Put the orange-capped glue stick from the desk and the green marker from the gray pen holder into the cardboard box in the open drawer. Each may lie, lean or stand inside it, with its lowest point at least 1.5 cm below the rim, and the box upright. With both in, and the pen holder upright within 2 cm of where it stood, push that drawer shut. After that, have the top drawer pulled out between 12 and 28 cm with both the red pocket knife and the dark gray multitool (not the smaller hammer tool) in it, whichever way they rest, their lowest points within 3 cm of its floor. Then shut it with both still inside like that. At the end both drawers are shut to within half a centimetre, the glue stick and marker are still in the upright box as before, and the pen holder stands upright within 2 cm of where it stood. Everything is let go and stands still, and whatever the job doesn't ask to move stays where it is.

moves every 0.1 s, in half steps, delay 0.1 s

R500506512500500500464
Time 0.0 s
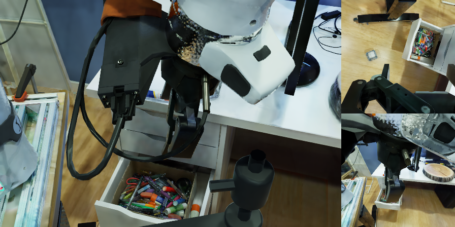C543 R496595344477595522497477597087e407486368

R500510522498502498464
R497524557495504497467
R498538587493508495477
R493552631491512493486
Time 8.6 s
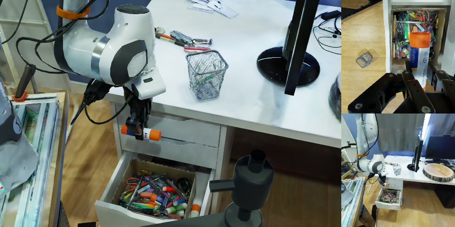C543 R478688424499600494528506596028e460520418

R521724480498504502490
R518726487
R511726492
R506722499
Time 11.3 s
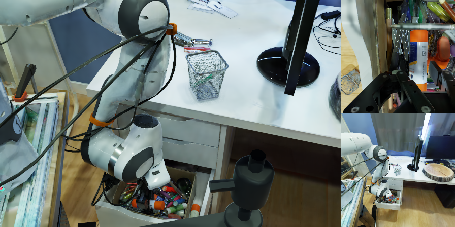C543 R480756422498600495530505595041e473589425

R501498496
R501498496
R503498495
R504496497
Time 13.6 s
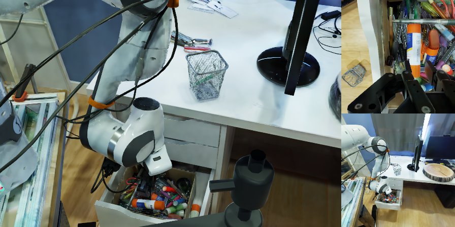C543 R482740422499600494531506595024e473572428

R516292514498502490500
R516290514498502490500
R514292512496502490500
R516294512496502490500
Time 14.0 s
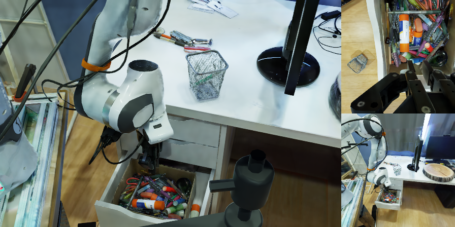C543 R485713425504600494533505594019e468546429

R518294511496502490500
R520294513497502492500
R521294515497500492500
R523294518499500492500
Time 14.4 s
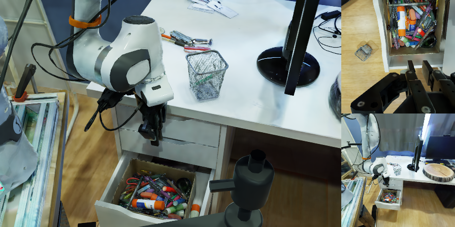C543 R488686427509599490536506593019e455520425

R529294526500500490500
R530298534502500489500
R541310552502502488500
R554324568504504487500
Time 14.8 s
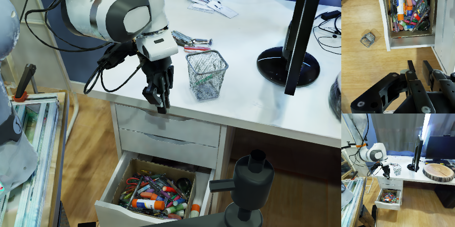C543 R494658429515598486538507592019e436499412

R582356592503506483500
R613380609501506480500
R642420623498506476500
R657454630495504472500
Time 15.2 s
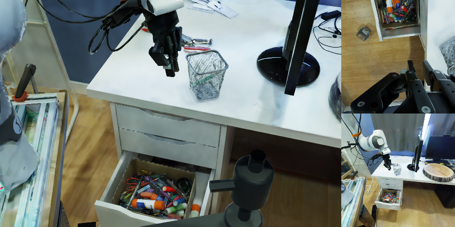C543 R501639440519597487542503591019e428491400

R650490623492504473500
R640520613490500475500
R617530586489498480500
R598530565490496485500
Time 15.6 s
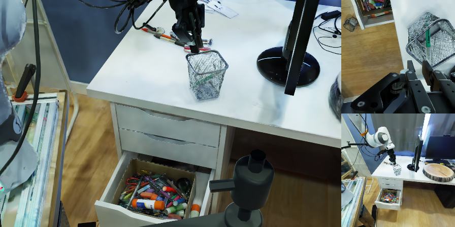C543 R516634456528595486546500589019e427496411

R574520545494496489500
R556508533497496494500
R543500527499494496500
R534496525502494498500
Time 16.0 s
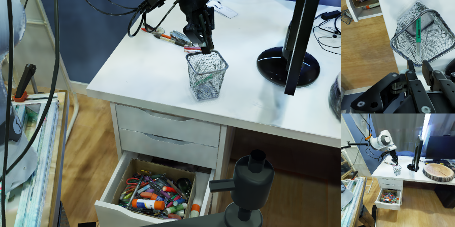C543 R522638459532593482547501588019e428502421

R530494523502494498500
R528494524502494498500
R526496520
R518500513
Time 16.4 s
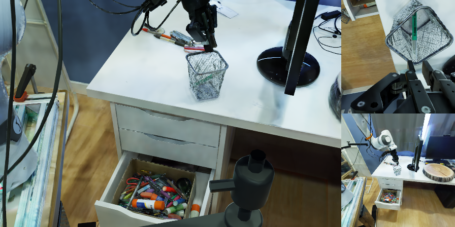C543 R525637461533593483546500589019e429503422

R511504506
R504504501
hold
hold
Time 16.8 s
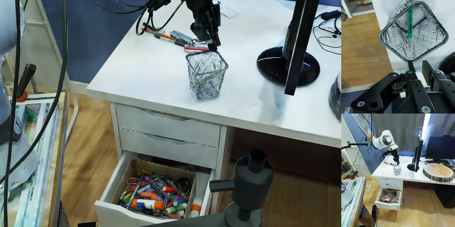C543 R527638462533593483545500590019e430504423

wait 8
R496510501500504500500
R494522499500508500500
R494550499500510500500
R493578497500512500500
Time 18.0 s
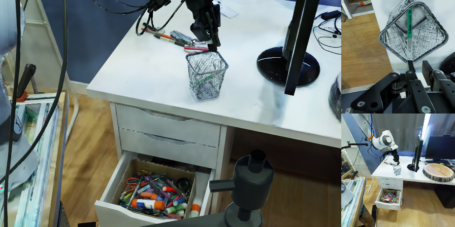C543 R526638463533593483546500589019e430505424

R497598496500510498500
R503606495497506496500
R512598496497504496500
R516588497
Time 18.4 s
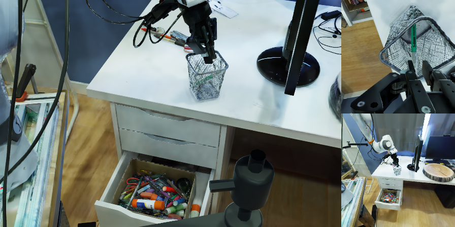C543 R524649462532593483548500588019e432509429

R518570501
R518558501
R515540504
R513526504
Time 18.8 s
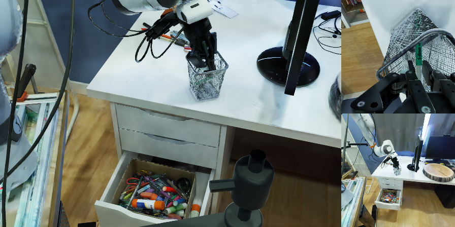C543 R526658461532593482548500588019e435515434

R509518505
R507512505
R507512505500504500480
R505512503500504500480
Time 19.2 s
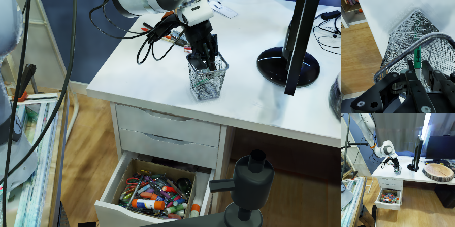C543 R526660461532593482548500588018e436517435

R504512501500504500483
R502512500498502500490
R500510498498502500490
R498510498498500500490
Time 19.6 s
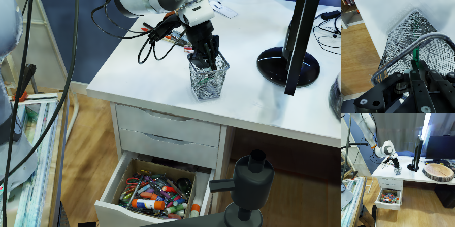C543 R527660462533593482549499587010e436517435

R497510496
R497508496
R495508497
R495508497
R495508497
R495508497
R495508497
R495508497
R495508497
R495508497
R495508497
R495508497
R495508497
R495508497
R495508497
R495508497
R495508497
R495496497
R493484497
R493456497
R492428499
R489394498
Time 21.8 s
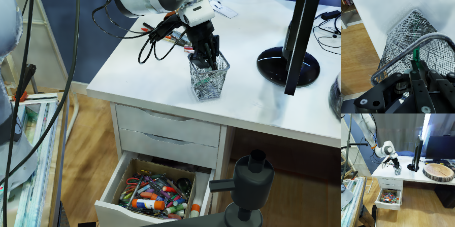C543 R528660462533593482550499587010e436517435

R484364499
R477336496
R468318491
R440338465507496519490
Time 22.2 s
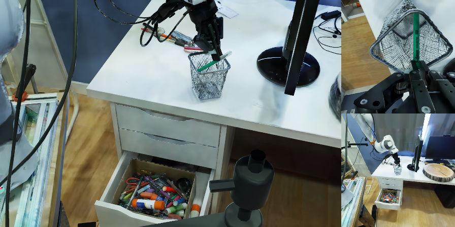C543 R530641465535592481550500587010e432508427

R411368442515494532490
R377426405527488552490
R350468378537480567490
R335514369545476576490
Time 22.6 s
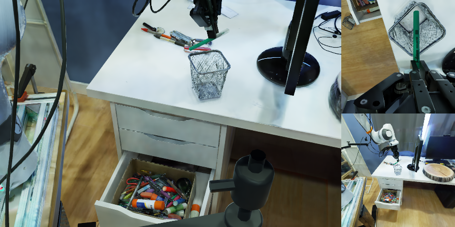C543 R521628456518598488549502587010e430496411

R327540372551474575490
R337572393551474565490
R350596413549476553490
R376626437544478535490
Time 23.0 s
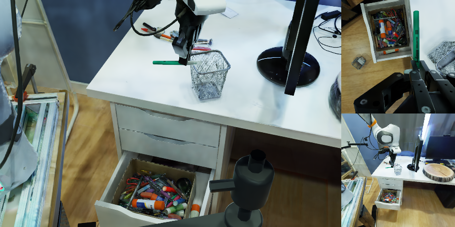C543 R503636439487599509542497591010e433492398

R401650453536480522490
R430674467528484510490
R447688476523486502490
R465696483519488495490
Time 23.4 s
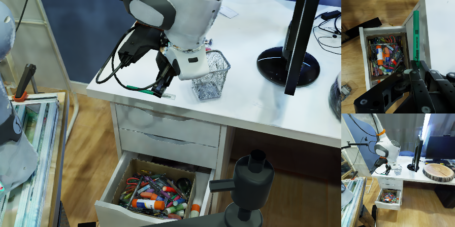C543 R488656433474592528537483591010e441499407

R480698489517488491490
R490700491516490489490
R494698491516492487490
R497698492516492487490
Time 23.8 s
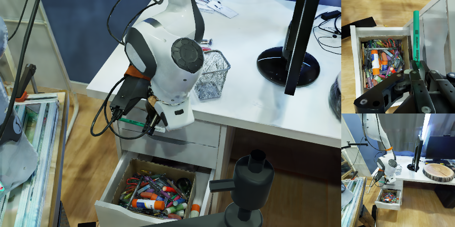C543 R482684433475589537534472590010e457518421

R501698492516492487490
R505698491512492488490
R509698492508492489490
R515696492504490489490
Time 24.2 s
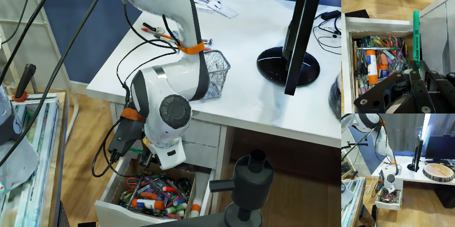C543 R479712433478587544532463588010e470543426

R517694493502490489490
R521670493498490490490
R521646493498492490490
R522612488496494490490
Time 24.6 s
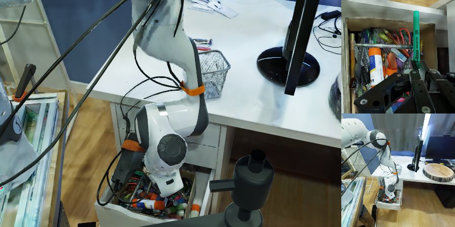C543 R478740434478586546529460587010e475571427

R524584486496494490490
R526560484496494490490
R525546482495494493490
R523528480495494493490
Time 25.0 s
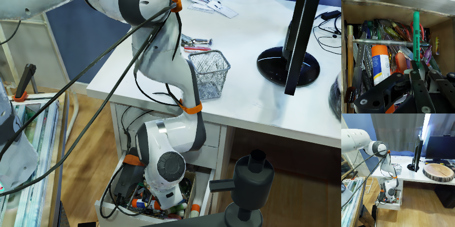C543 R479752435479586547528459587010e474583426

R521514480493494493490
R519504479493496493516
R517498479493496493516
R517496477493496495516
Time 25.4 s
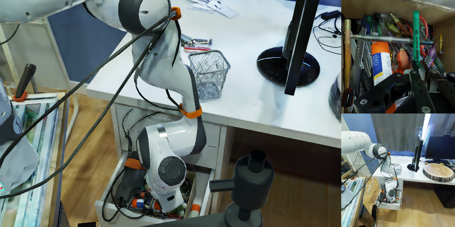C543 R480754436479586548528459587014e473586425

R514496475493496495507
R513496478493496495500
R510494484495496497500
R507492491
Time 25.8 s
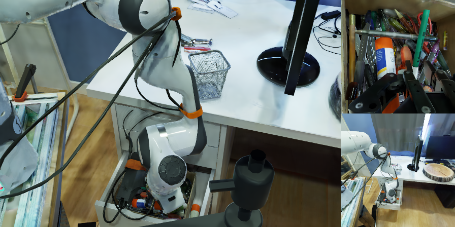C543 R481755433481587545526461588026e474586425

R503492495
R502492500
R498492500
R496494501
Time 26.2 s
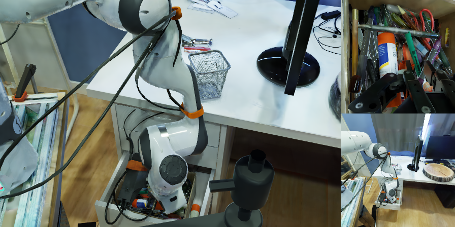C543 R482754433481588544526461588026e474586425

R494494499
R494496499
R494498499
R496498501
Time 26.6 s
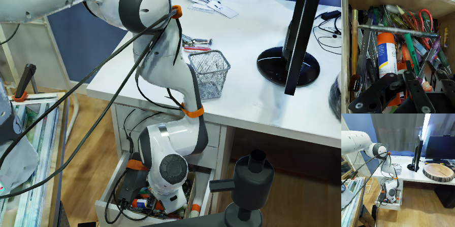C543 R482754433481588544526461588026e474585425

hold
hold
hold
hold
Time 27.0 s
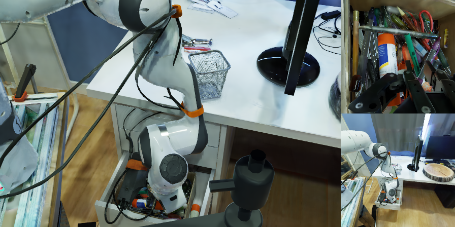C543 R482753433481588544525461589026e474584425

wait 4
R500490498
R501478496
R503442491
R506410487502500498500
R506376463502506488474
R505354442503510479474
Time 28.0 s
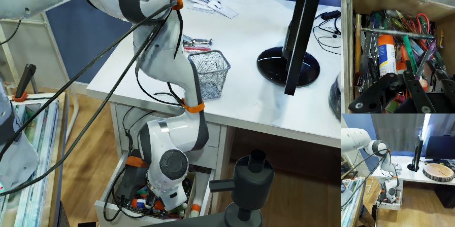C543 R482746431481588543525462589023e475577426

R499374397505514471477
R495402359507516468486
R497444332507518468495
R501478319507518468500
